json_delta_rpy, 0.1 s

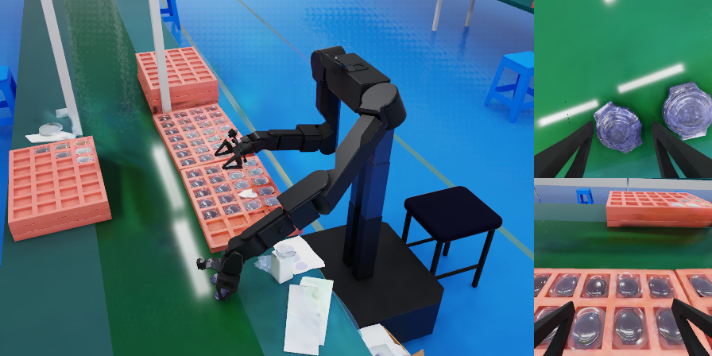R 446 -223 124, 94 3 -34, 4 -100 2, 99. L 605 358 17, 28 -5 -96, -34 -94 -5, 61. Camera 862 1487 1235, -28 -78 -56, -94 34 0

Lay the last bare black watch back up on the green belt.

{"left": {"position": {"x": -1.6, "y": -0.1, "z": 10.9}, "rotation": {"roll": -0.1, "pitch": -0.1, "yaw": -0.1}, "grip": 0.62}}
